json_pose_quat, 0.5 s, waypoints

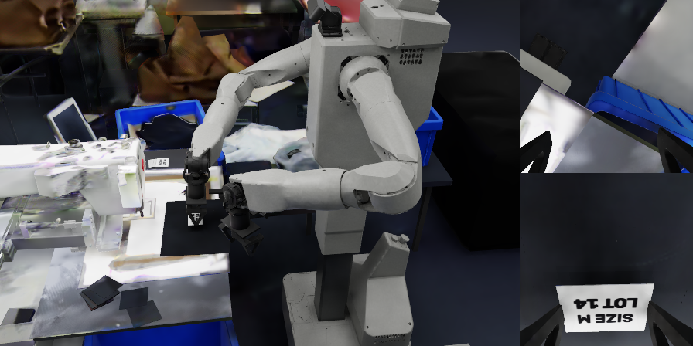R 558 191 415, 8 1 -100, -1 100 1, 66. L 416 421 473, -4 -3 -100, -57 82 0, 84. Base. Head -8 55. Camera 481 1592 1540, -8 -82 -56, -99 10 0
{"right": {"position": [0.558, 0.191, 0.415], "rotation": [0.040, -0.005, 0.999, 0.006], "gripper": 0.066}, "left": {"position": [0.416, 0.421, 0.473], "rotation": [0.023, 0.299, -0.954, 0.008], "gripper": 0.084}, "base": [0.000, 0.000, 0.000], "head": [-0.140, 0.965]}

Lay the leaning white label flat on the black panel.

{"right": {"position": [0.559, 0.193, 0.404], "rotation": [0.044, -0.007, 0.999, 0.001], "gripper": 0.060}, "left": {"position": [0.417, 0.421, 0.473], "rotation": [0.020, 0.295, -0.955, 0.010], "gripper": 0.085}, "base": [-0.001, 0.000, 0.000], "head": [-0.140, 0.969]}
